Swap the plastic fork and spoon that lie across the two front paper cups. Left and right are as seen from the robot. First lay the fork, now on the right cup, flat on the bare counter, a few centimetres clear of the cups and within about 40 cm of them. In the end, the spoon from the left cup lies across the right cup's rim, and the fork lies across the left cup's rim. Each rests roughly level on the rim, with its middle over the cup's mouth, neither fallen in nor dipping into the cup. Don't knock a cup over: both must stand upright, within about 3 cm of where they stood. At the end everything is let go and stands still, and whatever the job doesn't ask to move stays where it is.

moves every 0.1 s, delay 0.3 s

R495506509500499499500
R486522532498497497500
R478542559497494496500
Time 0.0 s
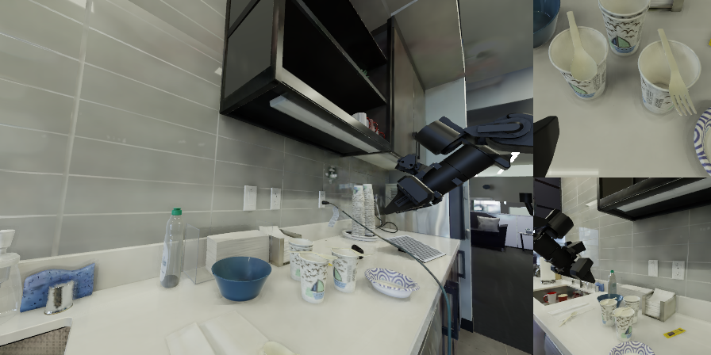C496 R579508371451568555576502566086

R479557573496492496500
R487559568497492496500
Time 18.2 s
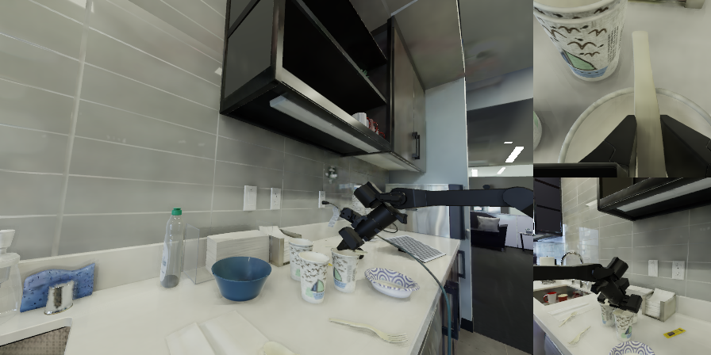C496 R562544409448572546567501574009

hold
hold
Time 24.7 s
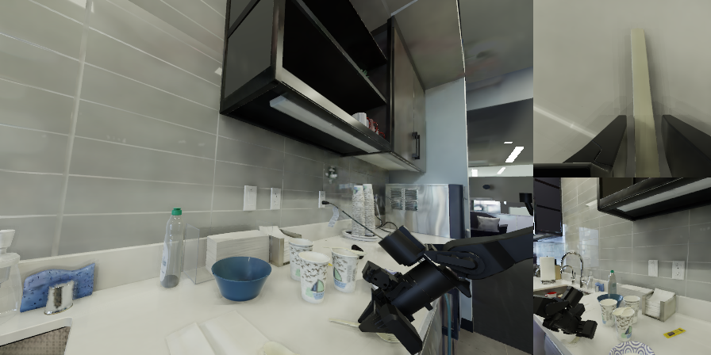C496 R555571361438574527541501591012

R500500500500500500493
R500494500
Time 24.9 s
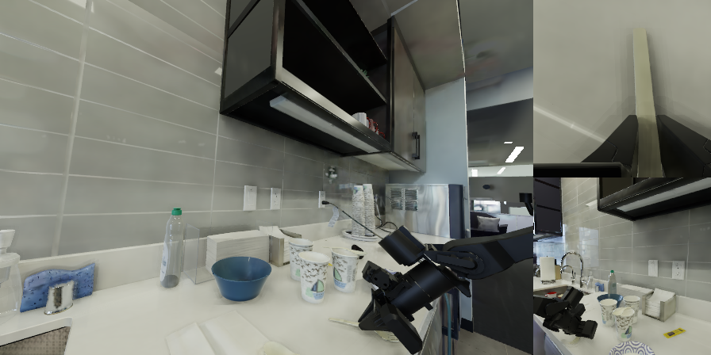C496 R555571361438574527541501591007

R500489500
R500488500
R500493500
R500498500
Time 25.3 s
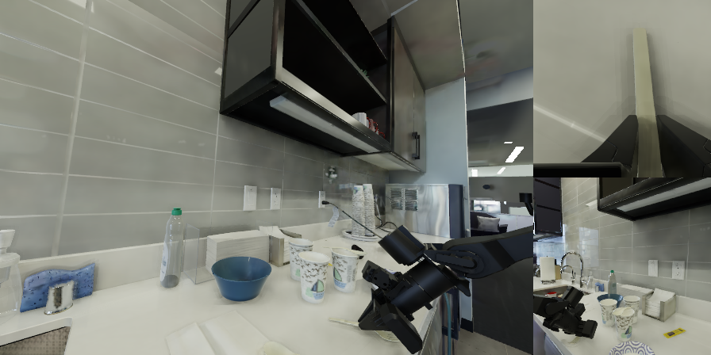C496 R555570361438574527541501591007

hold
hold
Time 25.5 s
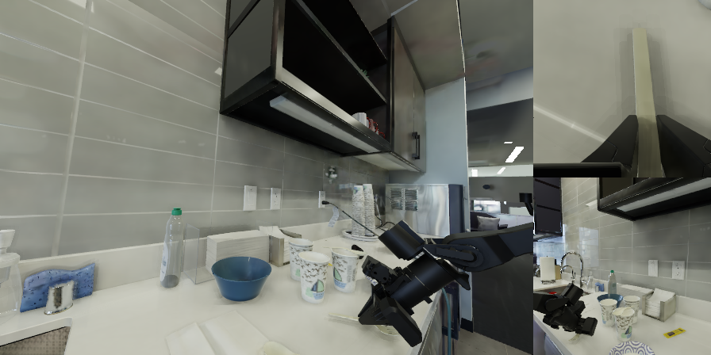C496 R555568361438574527541501591007

R498493502
R495477505
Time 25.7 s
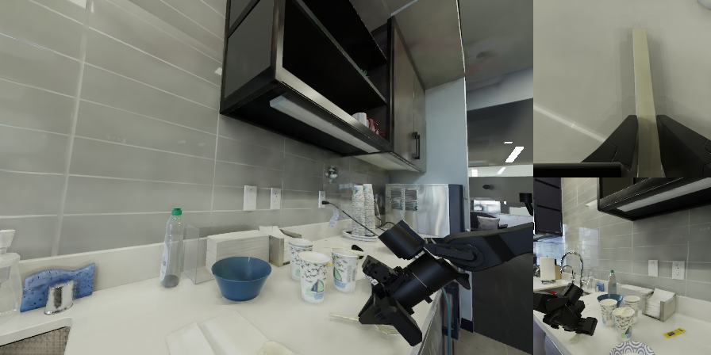C496 R555568361438574527541501591007

R493459508
R494446508
R497444506500501500493
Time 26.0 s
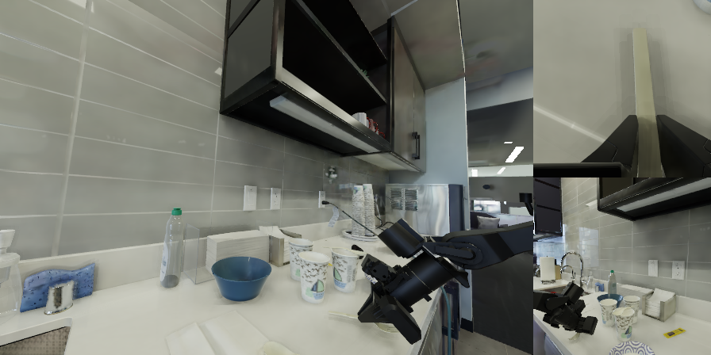C496 R554567361438574527541501591007

R500451503
R501468501
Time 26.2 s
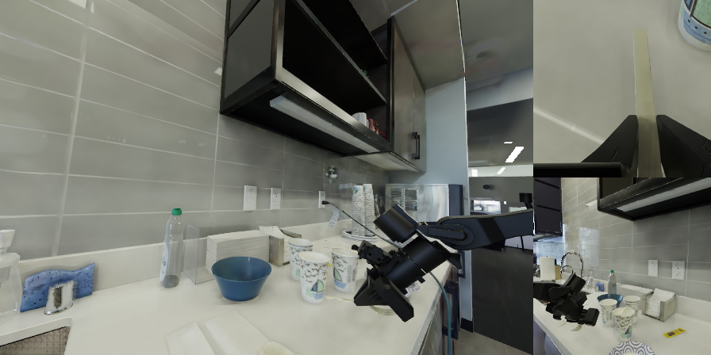C496 R552557363438574527541501591007

R501487500
hold
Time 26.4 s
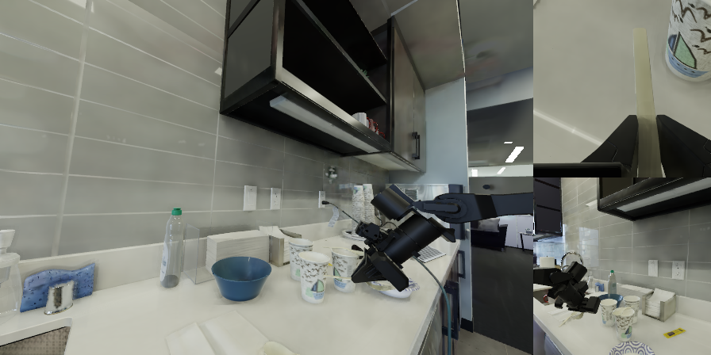C496 R552548364438574527541501591007

hold
hold
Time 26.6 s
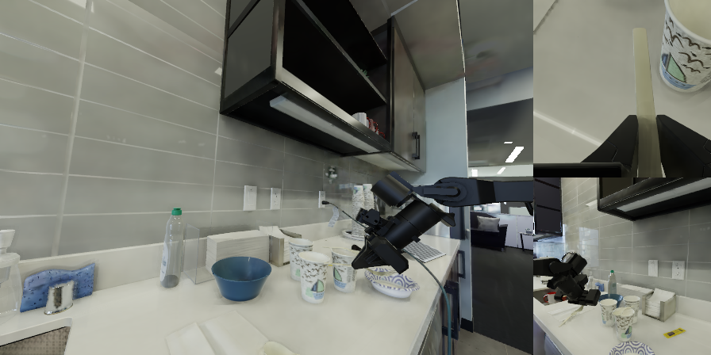C496 R552540365438574527542501591007

hold
R498499503
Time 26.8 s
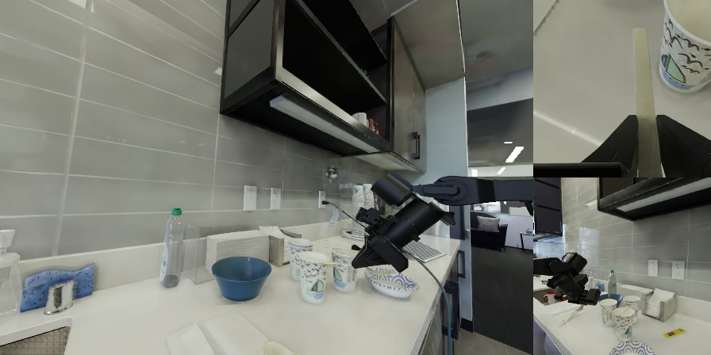C496 R552540365438574527542501591007

R493494511500501499493
R486491520499503499493
R481488528499504500493
R478489533500504500493
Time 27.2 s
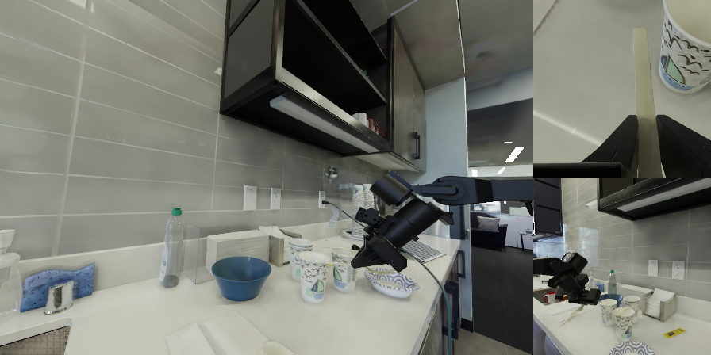C496 R552540365438574527542501591007

R478490535500504499493
R480494534500503499493
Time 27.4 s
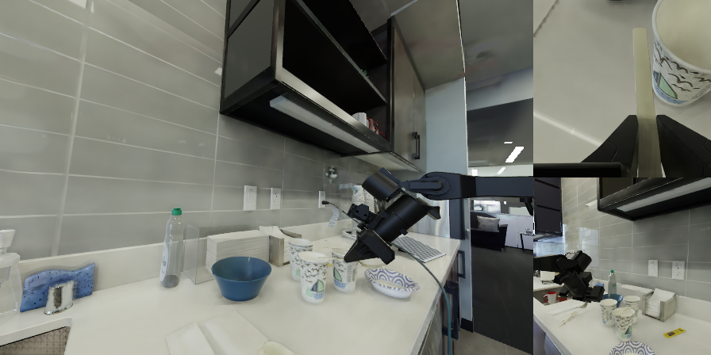C496 R549538368439574527542501591007

R484498531500503499493
R488501524
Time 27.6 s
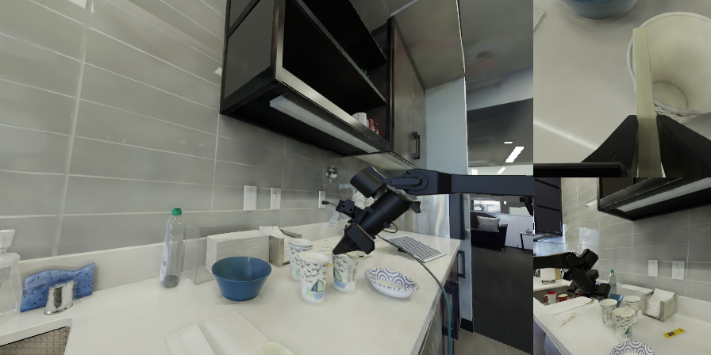C496 R544536377440575530546501589007

R493501515499502500493
R497500506
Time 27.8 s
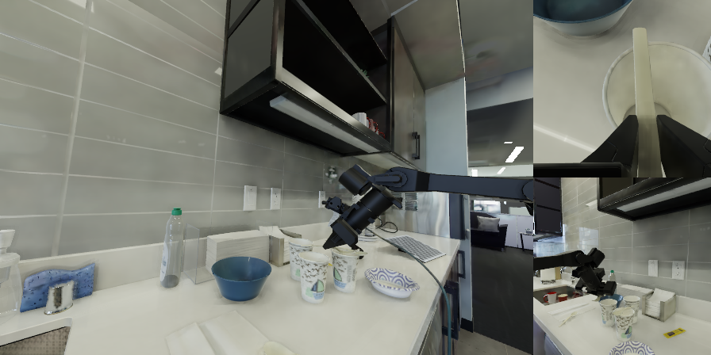C496 R541535382442575531548501588007

hold
hold
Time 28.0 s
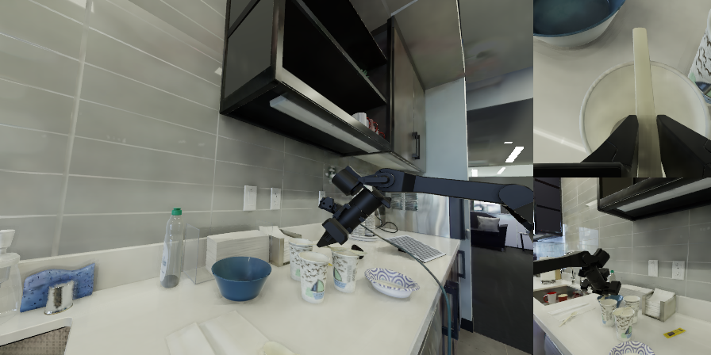C496 R538536388443576531549501587007

hold
hold
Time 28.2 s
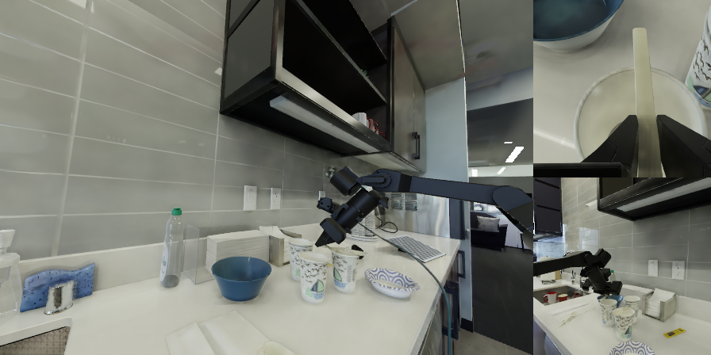C496 R537536389443576531550501587007

R497504501
R495508503
R495511503
R496511503
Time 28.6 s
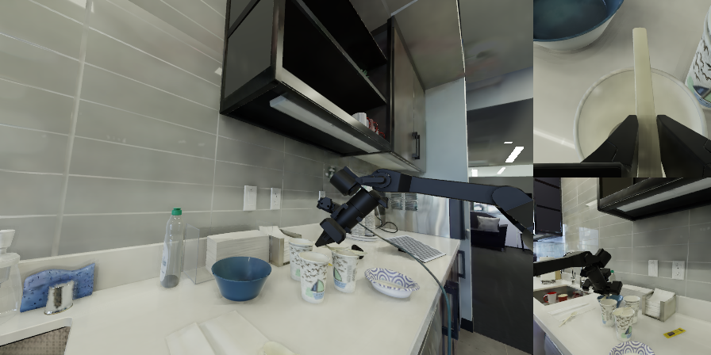C496 R537536389443576531550501587007

R497507501
R498506501
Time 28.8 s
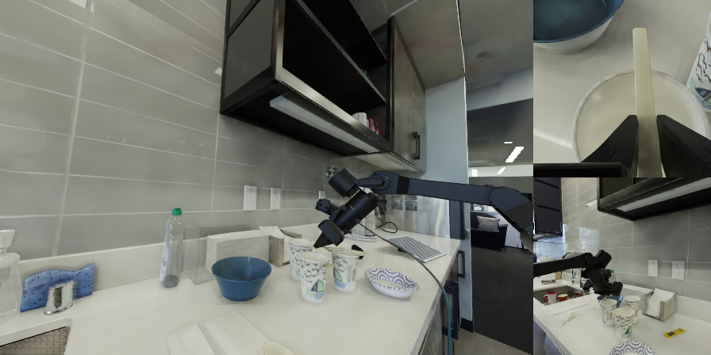C496 R536538390443576531550502587007

R499507501
R500507500
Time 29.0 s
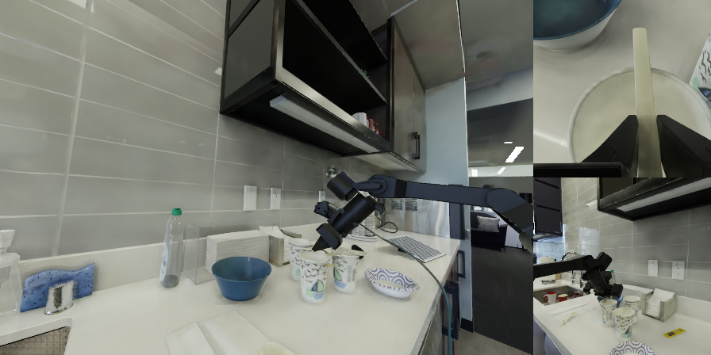C496 R536540390443576531550502587007

R500505499
hold
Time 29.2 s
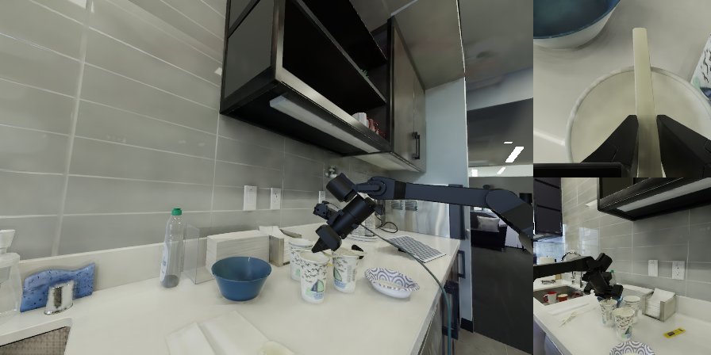C496 R535541391443576531550502587007

hold
R501501500500500500525
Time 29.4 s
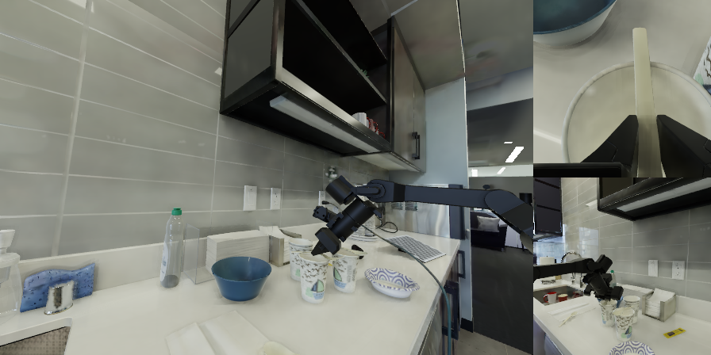C496 R535543391443576531550502587007

R501501500500500500525
R500501500500500500521
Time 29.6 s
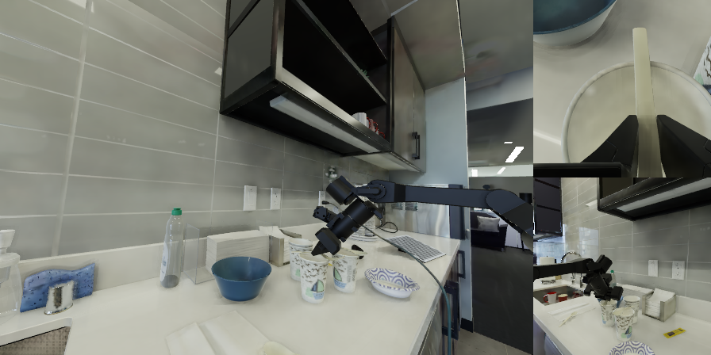C496 R535543391443576531550502587007

hold
hold
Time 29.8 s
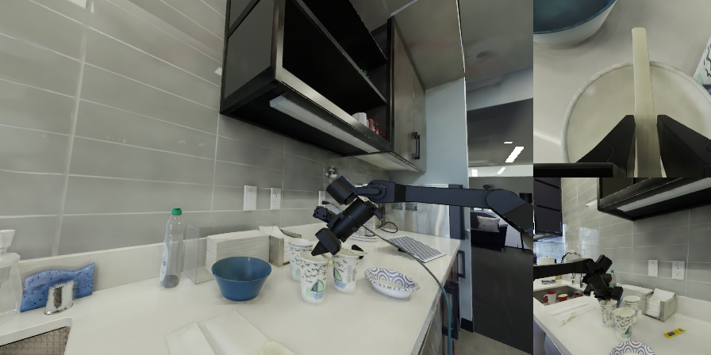C496 R535543390443576531550502587021

hold
R499494500
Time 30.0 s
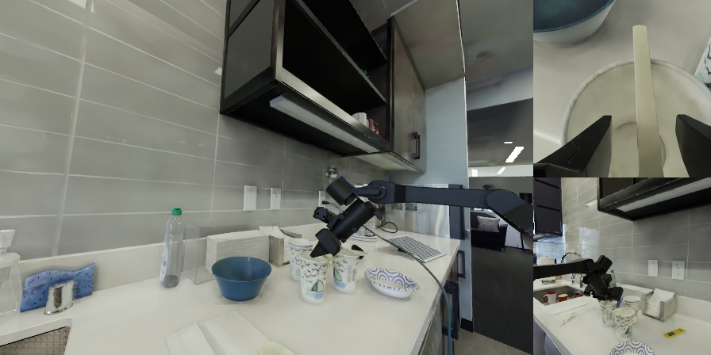C496 R535543390443576531550502587032

R499488500
R500488500
R501489500500500500540
R500488500500500499540
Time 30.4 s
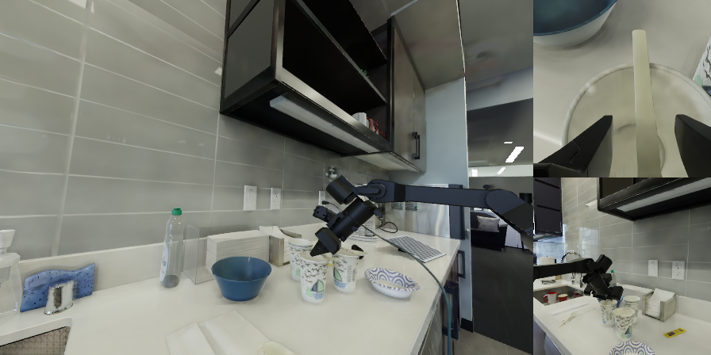C496 R535542391443576532550502587031

R500489500500500500540
R500495500500500500518
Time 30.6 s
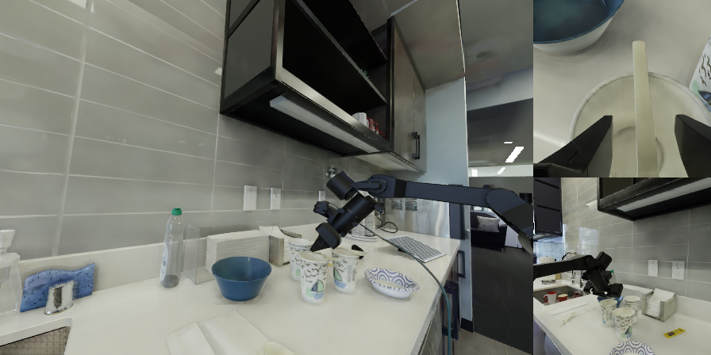C496 R535539390443575532550502587038

R500500501500500500505
hold
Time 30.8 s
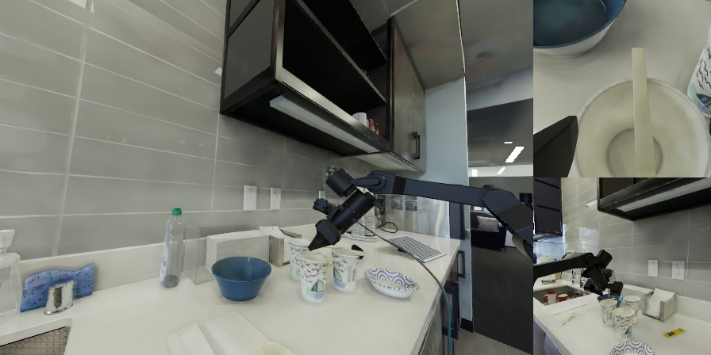C496 R535537391443576531550502587067

hold
hold
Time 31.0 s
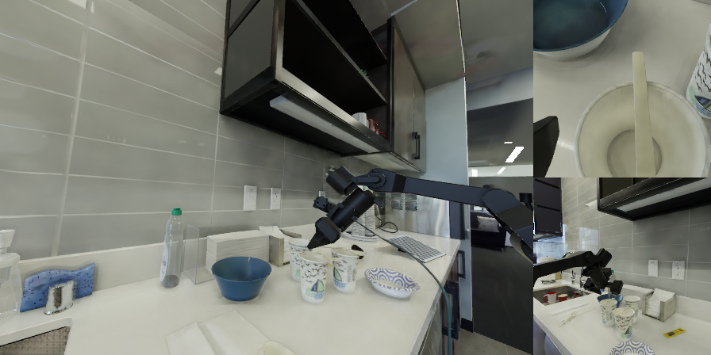C496 R535536390443576532550501587087

R506496498500502500500
R522486493500507500500
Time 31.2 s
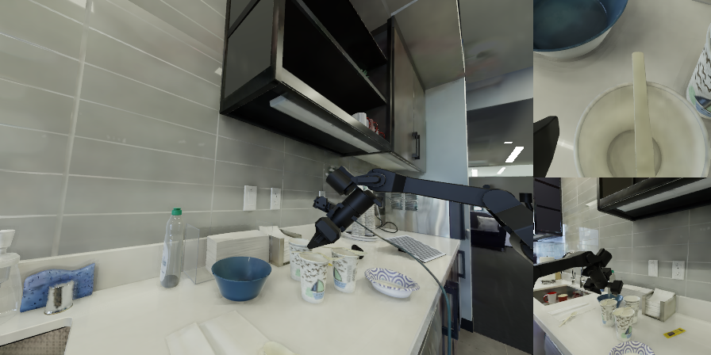C496 R535536391443576532550501587086

R540473485501513501500
R555468479502518502500
R559471476503519503500
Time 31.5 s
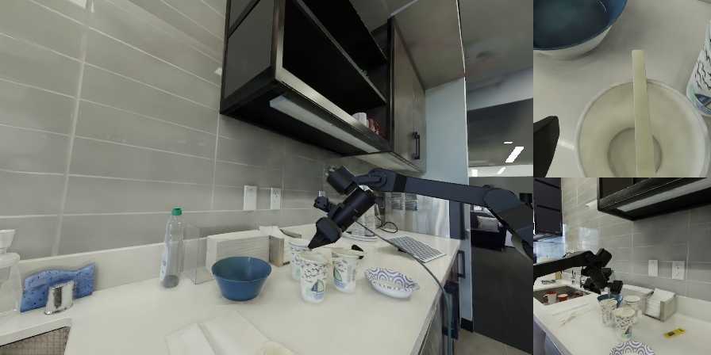C496 R537535390443576532551502586086

R552480478503516503500
R535489486502511502500
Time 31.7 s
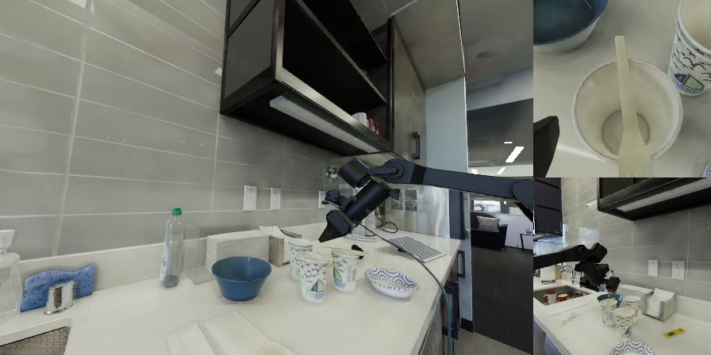C496 R543530388446575537557501582086

R515497494500504501500
R503500499
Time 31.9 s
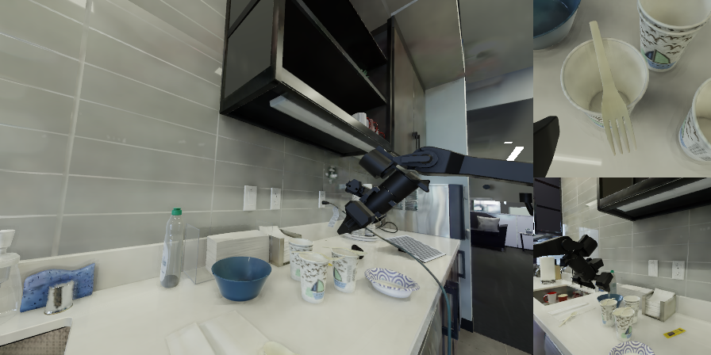C496 R555523383450573546568501574086

hold
hold
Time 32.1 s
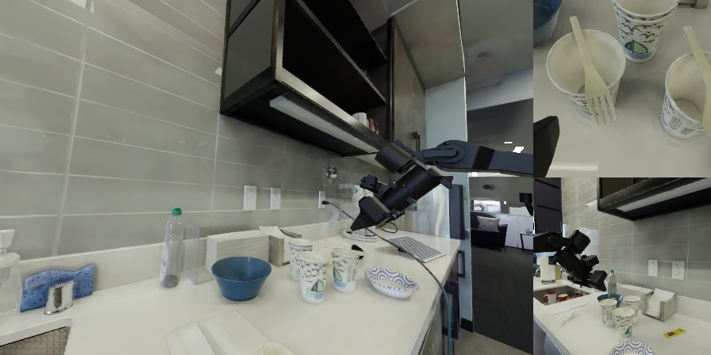C496 R564520379453571552574500567086

hold
hold
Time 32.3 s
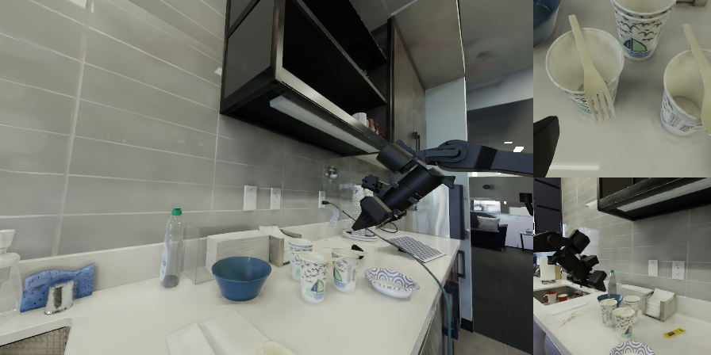C496 R564520379453572551574501567086

hold
hold
